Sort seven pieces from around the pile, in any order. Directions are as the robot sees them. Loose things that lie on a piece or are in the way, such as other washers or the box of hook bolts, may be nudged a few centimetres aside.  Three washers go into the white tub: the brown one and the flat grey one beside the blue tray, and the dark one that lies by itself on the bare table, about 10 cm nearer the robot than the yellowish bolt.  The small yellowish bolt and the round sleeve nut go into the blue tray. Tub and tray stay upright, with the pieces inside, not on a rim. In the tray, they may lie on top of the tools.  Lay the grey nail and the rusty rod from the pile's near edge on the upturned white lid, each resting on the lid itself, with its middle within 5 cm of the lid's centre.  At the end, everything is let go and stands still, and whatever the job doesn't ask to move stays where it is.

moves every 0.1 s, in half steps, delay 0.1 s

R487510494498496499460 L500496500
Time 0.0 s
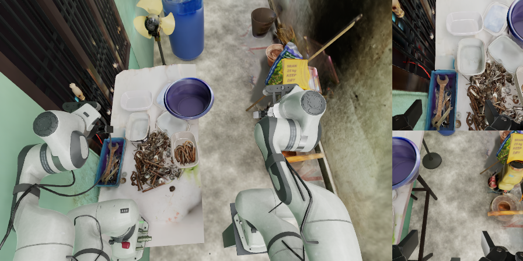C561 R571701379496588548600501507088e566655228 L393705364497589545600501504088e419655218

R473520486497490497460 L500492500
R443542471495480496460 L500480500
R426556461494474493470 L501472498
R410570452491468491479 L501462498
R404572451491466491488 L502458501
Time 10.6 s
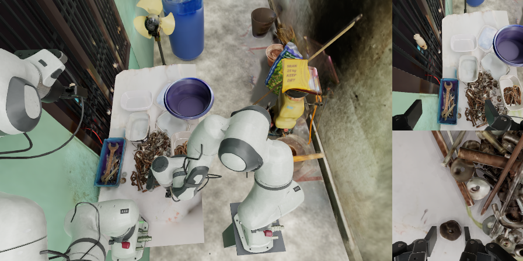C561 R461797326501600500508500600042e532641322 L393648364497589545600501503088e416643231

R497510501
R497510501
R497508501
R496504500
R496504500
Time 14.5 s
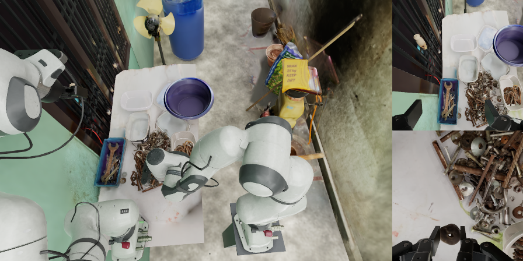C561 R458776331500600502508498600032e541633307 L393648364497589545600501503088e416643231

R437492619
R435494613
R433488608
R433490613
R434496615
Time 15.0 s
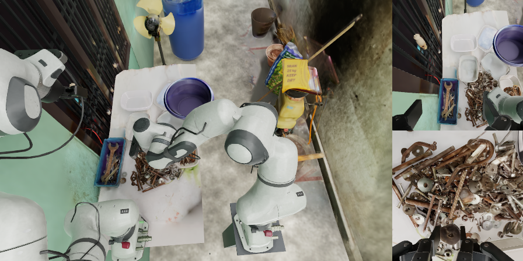C561 R442772361500600500508500600032e537643328 L393648364497589545600501503088e416643231

R435498618501498503490
R434496615502496505490
R434500615502496510490e462562542
R434504615502496514490e463568540
R432504614502496516490
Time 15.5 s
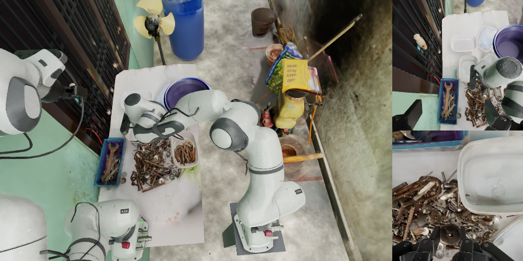C561 R425771391493600501506499600032e529659343 L393648364497589545600501503088e416643231

R434504615502496516490
R440520602501496512490
R442536586502496510490
R454560550502498505490
R471576526
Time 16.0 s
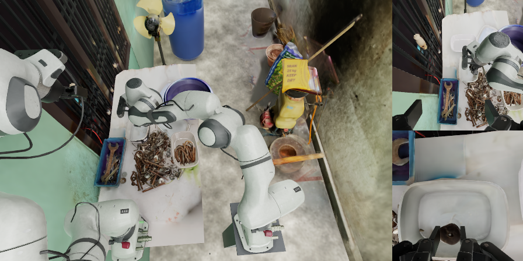C561 R410776416480598501502499600032e520680352 L393648364497589545600501503088e416643231

R481580509
R481574509
R488554508
R491538505
R496516505
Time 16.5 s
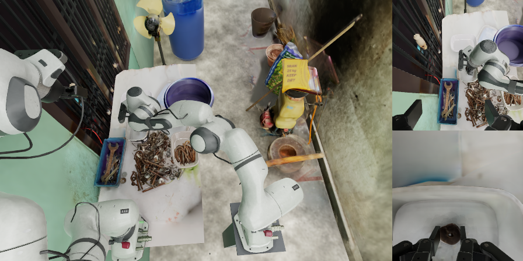C561 R405793418479598501502499600032e513696352 L393648364497589545600501503088e416643231

R499508502
R499504502501500498514
R499502502501500498513
R499504502501500498513
R500506500503498499506
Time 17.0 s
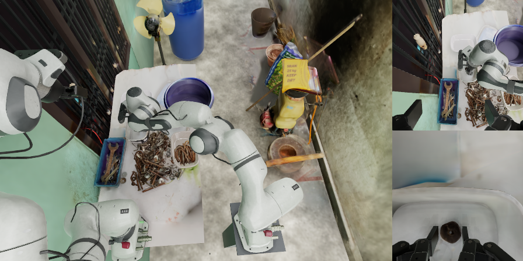C561 R405794419480598501502499600041e513697352 L393648364497589545600501503088e416643231

R502506501
hold
hold
hold
hold
hold
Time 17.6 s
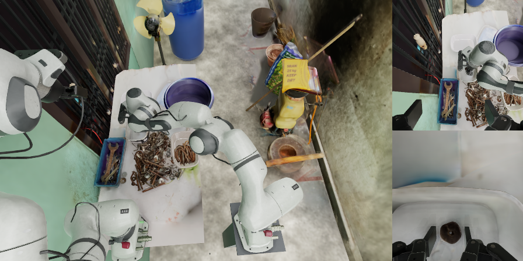C561 R405795419480598502501498600044e513696352 L393648364497589545600501503088e416643231

hold
R504472500
R510446498
R519404491
R525388483
R514420438497500503495
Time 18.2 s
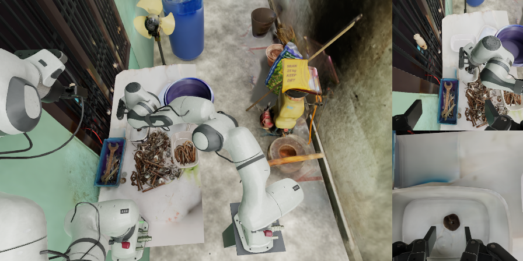C561 R407781418480598503502497600044e516687352 L393648364497589545600501503088e416643231

R501460393497500507495
R486502367498500510500
R488506373500500511500
R488508379500500509500
R487510376500500509500e500450461
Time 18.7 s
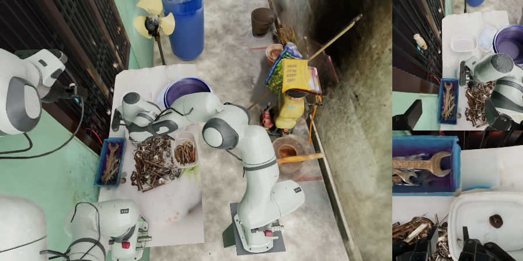C561 R406773390474597501501499600038e524666346 L393648364497589545600501503088e416643231

R487514376499500508500e491458457
R486516378499502508500
R485530384501502507500
R487542391501500507500
R487546420
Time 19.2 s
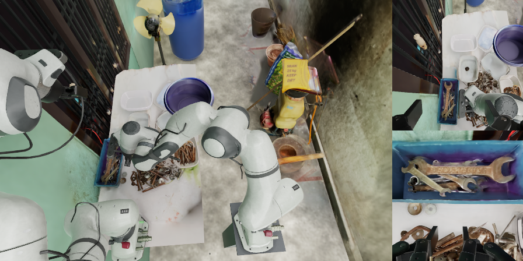C561 R402779357467595501502500600038e521658336 L393648364497589545600501503088e416643231

R491542446
R493522482
R496508494
R497496507
R498498504
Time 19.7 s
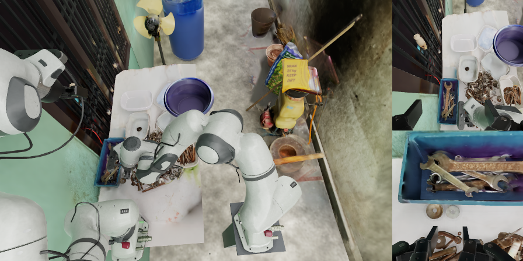C561 R401785347466594501502500600038e516659333 L393648364497589545600501503088e416643231

hold
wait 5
R486510478499502506500
R474520456501504513500
R469530447502504516500
R473532457501502513500
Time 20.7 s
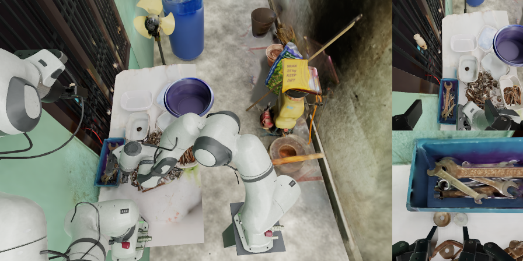C561 R397788341461592501503500600038e513660332 L393648364497589545600501503088e416643231

R475528487501502507500
R479530502
R482522507
R486518502
R493512501
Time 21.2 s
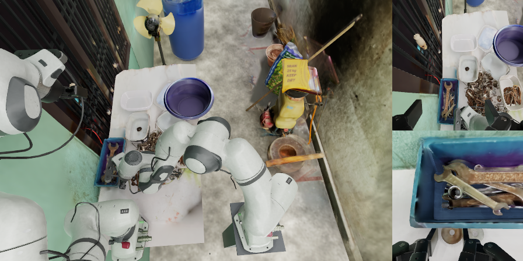C561 R392795337457590502504500600038e506666329 L393648364497589545600501503088e416643231

R495508502
R495506502
R495508502
R497506501
hold
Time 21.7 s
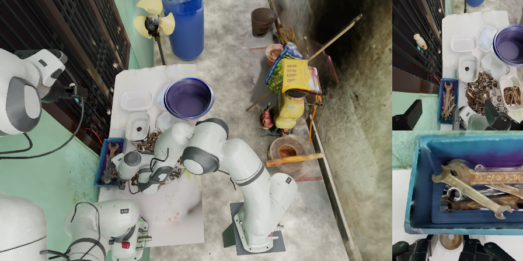C561 R391797338457590502504500600038e505668329 L393648364497589545600501503088e416643231

hold
hold
hold
R500502500500500500462
R501502498500500500462
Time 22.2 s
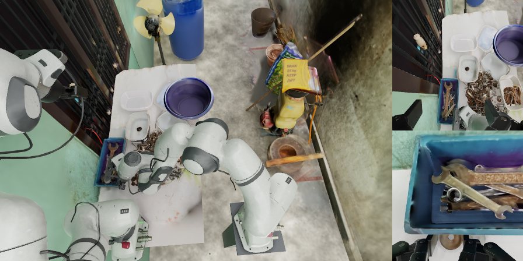C561 R391797338457590502504499600037e505668329 L393648364497589545600501503088e416643231

R501502498500500500465
R502502496500500500468
R503498497500500500468
R505496498500500500468
R505496498
R505496498
R503496499
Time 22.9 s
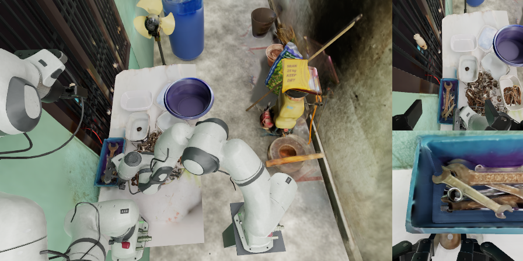C561 R391797337457590502504499600032e505668329 L393648364497589545600501503088e416643231

R503496499
hold
hold
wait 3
R512482499
R522464499
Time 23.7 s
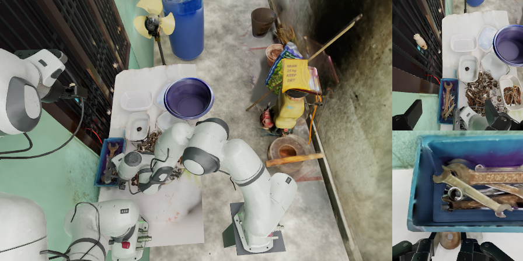C561 R391796337457590502504499600032e506666328 L393648364497589545600501503088e416643231

R531430498
R534410497
R526416535
R518432573
R505466612
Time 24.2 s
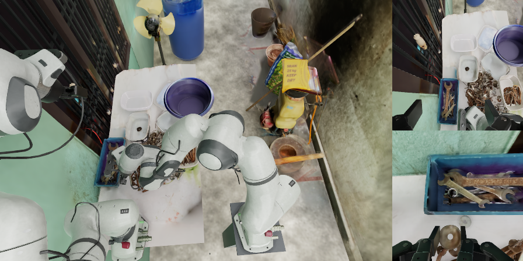C561 R398777342457590503504498600032e518655329 L393648364497589545600501503088e416643231

R501484616
R501492616
R502488619
R508488620499500493490
R509494618498498486490
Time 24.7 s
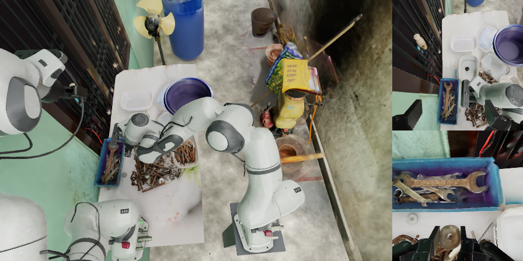C561 R401772375458591503504499600032e526660342 L393648364497589545600501503088e416643231

R512498617498496479490
R517498621499498478490
R516514612500498476490
R508526600500496476490
R492556562500498485490
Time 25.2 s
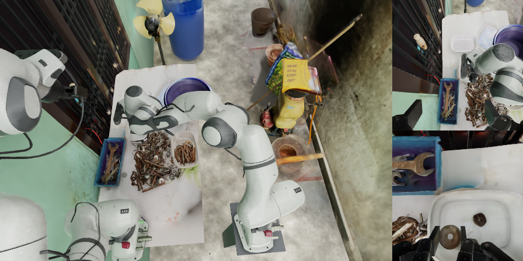C561 R407773405476597502502499600032e523672349 L393648364497589545600501503088e416643231

R483572534e457568503
R481578509
R480568506
R485546504
R489534506
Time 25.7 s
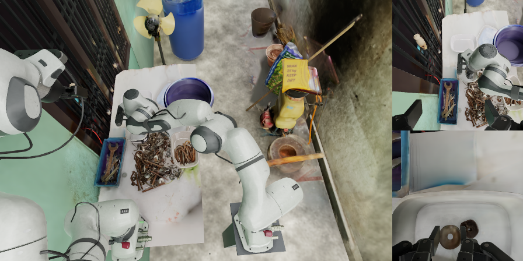C561 R404790411480598501502499600032e514688350 L393648364497589545600501503088e416643231

R494514504
R497504503
R499500502502500501514
R499500502502500501512
R500500500502500501512
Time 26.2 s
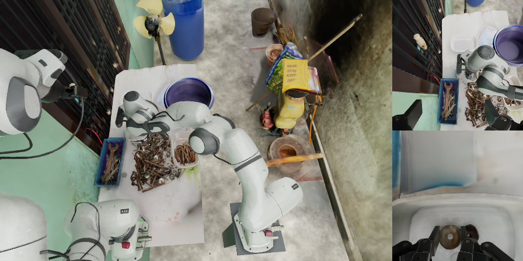C561 R403793412480598502502499600035e512691350 L393648364497589545600501503088e416643231

R500500500500500500507
hold
hold
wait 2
R504476500
R510452498
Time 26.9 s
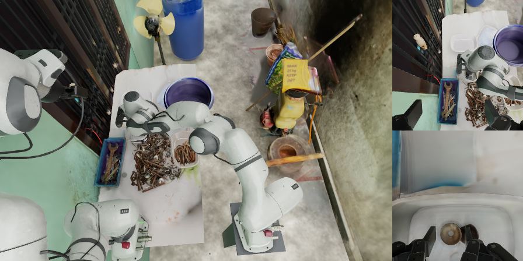C561 R403792412480598502502498600044e513689350 L393648364497589545600501503088e416643231

R519412491
R522396484
R511424439498500504494
R496464400499500508494
R485502375500500509500
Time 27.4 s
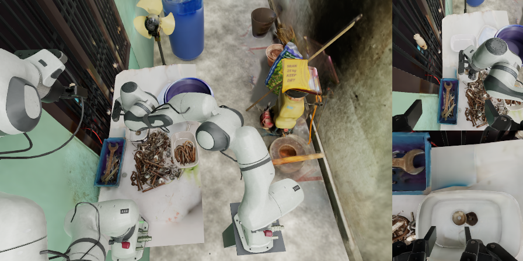C561 R406772404478598502502499600041e519674348 L393648364497589545600501503088e416643231

R486506382500502509500
R485508386500502509500
R484512383500502509500
R483518385500502509500
R484518388500502509500
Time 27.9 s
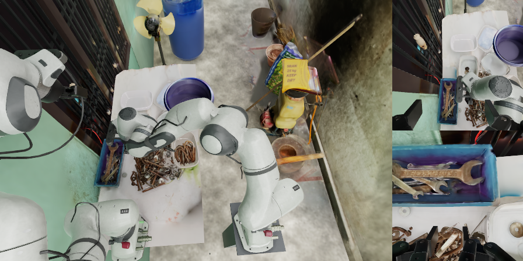C561 R401774372471596502503499600038e520662340 L393648364497589545600501503088e416643231

R485532395501502507500e476484461
R487544400500500504500e466494459
R487544424
R490538448
R496520485
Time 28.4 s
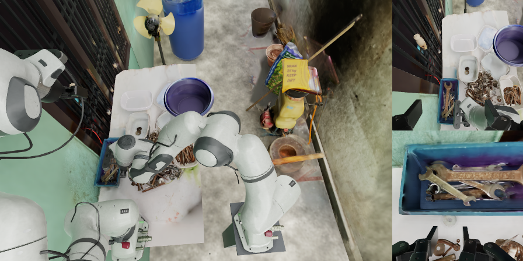C561 R397784347467594501503500600038e514659331 L393648364497589545600501503088e416643231

R499508497
R500498504
R500498500
hold
hold
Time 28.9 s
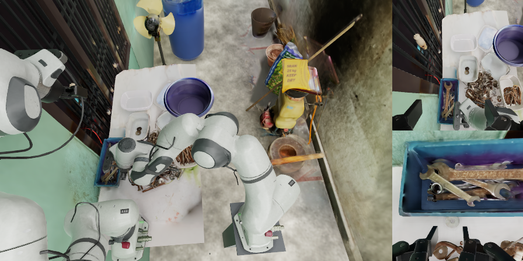C561 R397785346467594501504500600038e513661331 L393648364497589545600501503088e416643231

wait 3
R492518499500500509500
R485538500502500516500
R484550502502500516500
R483542504501502512500
R483520504
R486518502
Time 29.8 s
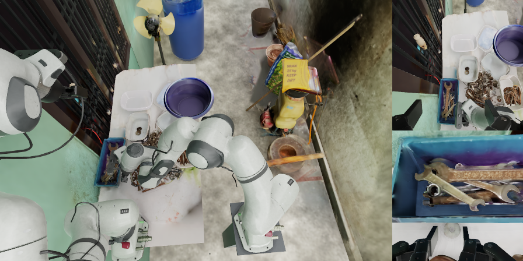C561 R394794346457590502504499600038e509666332 L393648364497589545600501503088e416643231

R488514501
R491512505
R495508502
R495508502
R492508503
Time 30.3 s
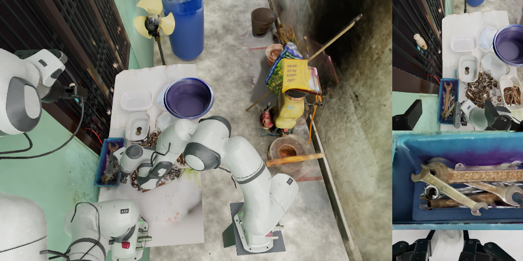C561 R392797346457590502504499600038e507668332 L393648364497589545600501503088e416643231

R492510503
R495506502
R497504501
R499504502
R499504502
R499504502
R499504502
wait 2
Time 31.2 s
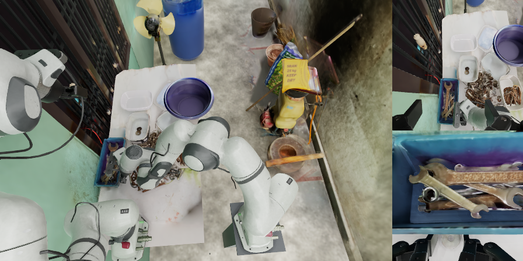C561 R391798346457590503504499600038e506670332 L393648364497589545600501503088e416643231

hold
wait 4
R501502498498498499462
R503502499498498499462
R503502499500500500465
R504504502500500500474
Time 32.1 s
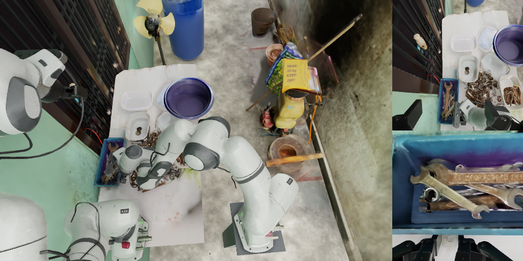C561 R391797346457590502504499600026e506670332 L393648364497589545600501503088e416643231

R505500498500500500474
R506496496498500499474
R506496496
R506496496
R505496498
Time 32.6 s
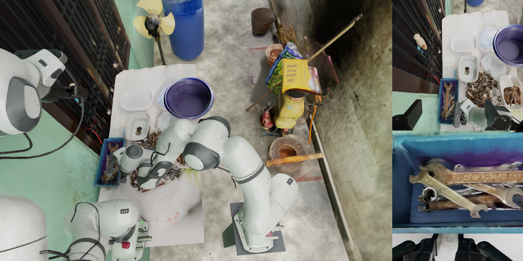C561 R391797346456590502504500600026e506670332 L393648364497589545600501503088e416643231

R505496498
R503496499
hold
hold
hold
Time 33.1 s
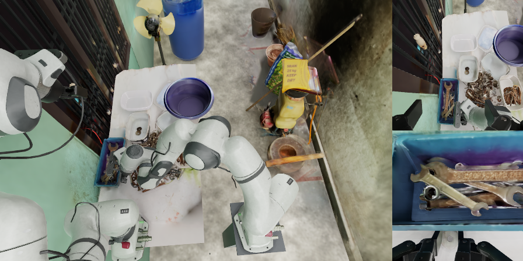C561 R392797346457590502504500600026e507669333 L393648364497589545600501503088e416643231

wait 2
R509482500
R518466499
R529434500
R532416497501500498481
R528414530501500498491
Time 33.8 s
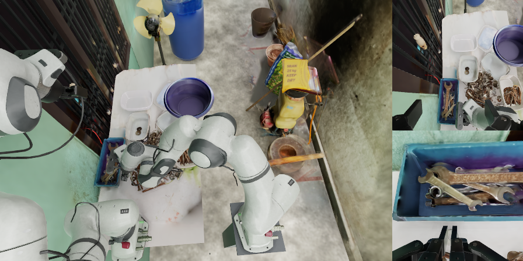C561 R395787346456590502504500600005e512663332 L393648364497589545600501503088e416643231

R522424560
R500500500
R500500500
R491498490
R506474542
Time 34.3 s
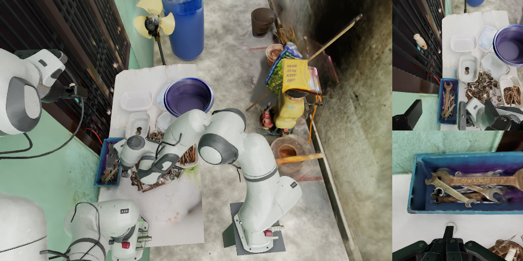C561 R398777349457590502504500600000e519656332 L393648364497589545600501503088e416643231

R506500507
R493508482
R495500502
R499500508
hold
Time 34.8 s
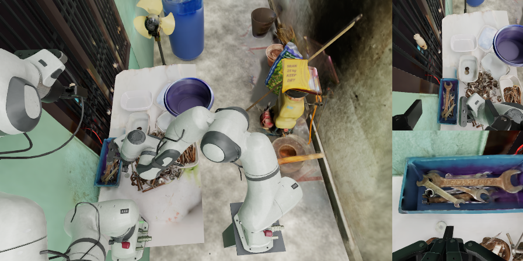C561 R399776352457590502504499600000e521655333 L393648364497589545600501503088e416643231

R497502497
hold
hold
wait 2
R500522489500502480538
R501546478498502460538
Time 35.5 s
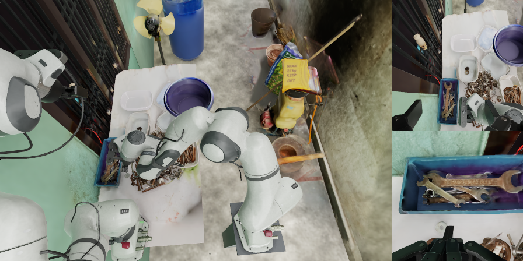C561 R399777352459591502504499600001e519657333 L393648364497589545600501503088e416643231

R491554470498500449535
R489554475498500449526
R490556489498502464517
R481552494498500479508
R489540500499500493500
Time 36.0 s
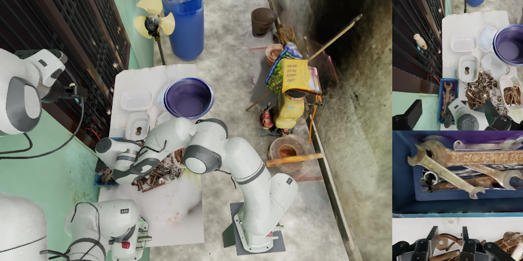C561 R398791345496600501505499600038e505668329 L393648364497589545600501503088e416643231

R495526502
R496512500
R498512499
R498510499
R498510499
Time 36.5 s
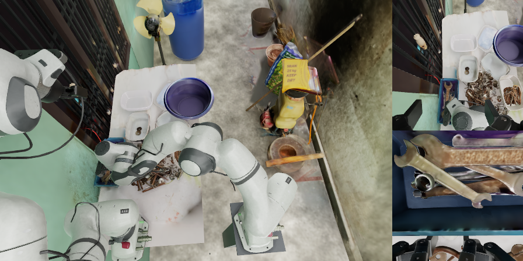C561 R397798346498600501505499600038e501674329 L393648364497589545600501503088e416643231

R498508499
R498508499
R500508500
R500508500
R500508500
R500508500
R500508500
R500508500
R500508500
R500508500
R500508500
R500508500
R500508500
R500508500
R500508500
R499506502
R498506504
R499506502
R502506501
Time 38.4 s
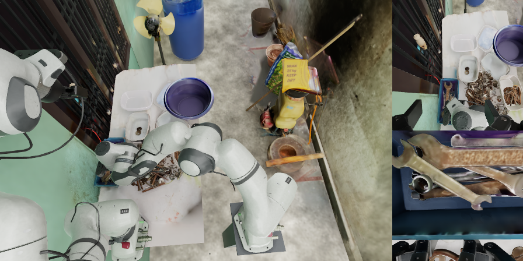C561 R396798346498600501505499600038e501675329 L393648364497589545600501503088e416643231

R502504501498500499462
R502504501498500499462
R502504501500498500465
R502504501500498500474
R504500502500500500474
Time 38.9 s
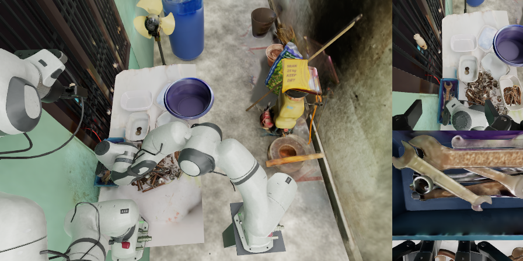C561 R396798346498600501505500600026e501675329 L393648364497589545600501503088e416643231

R504496502500500500474
R504496502
R504496502
R503496499
R503496499
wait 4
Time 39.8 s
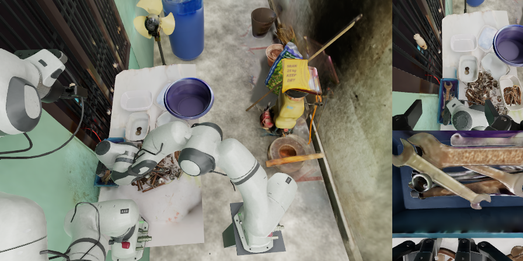C561 R397798346498600501504499600026e501674330 L393648364497589545600501503088e416643231

hold
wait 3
R504478500
R509456500
R513414499
R513394499
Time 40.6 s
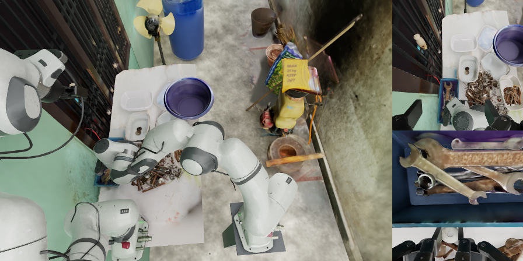C561 R397791346498600501505499600026e503671330 L393648364497589545600501503088e416643231

R518412547
R524446594
R526482629
R522488628
R521486621
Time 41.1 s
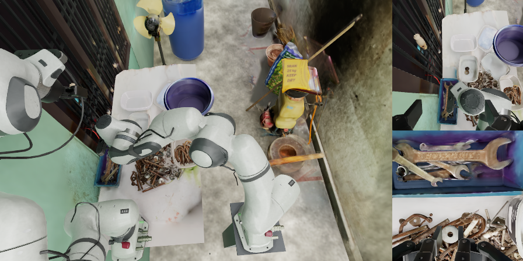C561 R404774367498600501505499600026e512664333 L393648364497589545600501503088e416643231

R522488623
R524494629501498512490
R524498629502498521490
R526508621502498525490
R523516611500496524490
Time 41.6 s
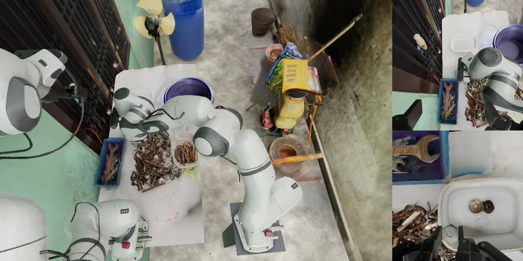C561 R411772401488599502504498600026e516670343 L393648364497589545600501503088e416643231

R502548571500496515490
R489572539e479556517
R472580509e461560505
R473572508
R486552507
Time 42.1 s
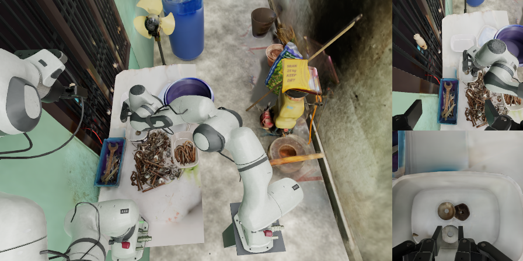C561 R411787414480598501502499600026e517681350 L393648364497589545600501503088e416643231

R494538508
R494514504
R495502502
R498498504502500501514
R501502503502500501513
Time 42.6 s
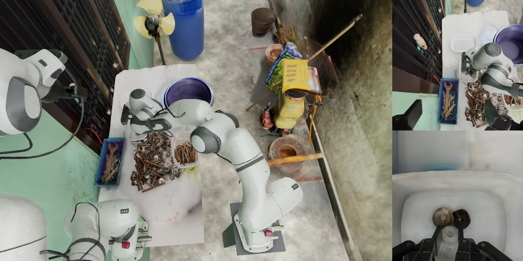C561 R410793415480598502502499600026e515686350 L393648364497589545600501503088e416643231

R499502502502500501513
R500500500500500500506
hold
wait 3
R506470501
R512440499
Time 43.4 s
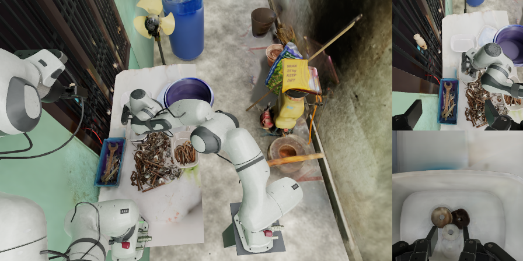C561 R410792415479598502502498600039e515684350 L393648364497589545600501503088e416643231

R527402483501502498482
R536388468499502497482
R540432419498512495486
R543478383494522493495
R536514363497522492500
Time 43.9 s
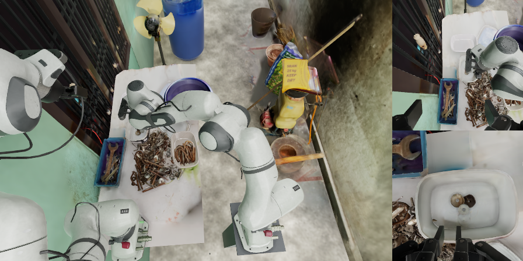C561 R417771405483598502509499600021e522665344 L393648364497589545600501503088e416643231

R537506372499522493500
R539502377500524491500
R539506371500522491500
R537512372497522492500
R538514375497524492500
